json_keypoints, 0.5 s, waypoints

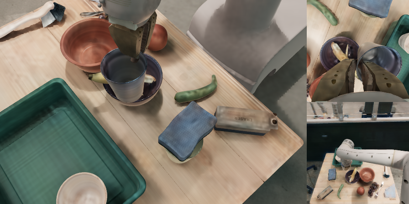R 555 69 203, 14 12 -98, 91 38 17, 7. Camera 731 315 597, -30 -34 -89, -74 67 0
{"arm": {"points": [538.6, 55.4, 321.4, 543.2, 64.1, 201.1, 567.7, 74.5, 205.8]}}

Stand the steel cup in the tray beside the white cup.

{"arm": {"points": [711.7, 59.2, 246.2, 716.1, 60.3, 125.9, 735.7, 63.6, 128.3]}}
